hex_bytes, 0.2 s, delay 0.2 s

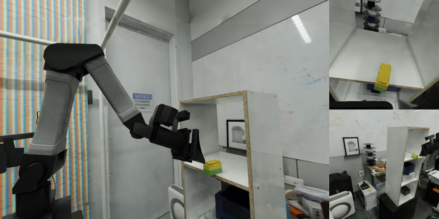R 104 172 487, 77 39 50, 60 -19 -78, 57. Camera 236, 0 -4 100, 100 4 0

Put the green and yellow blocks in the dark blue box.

8198078457D981A8DC37B
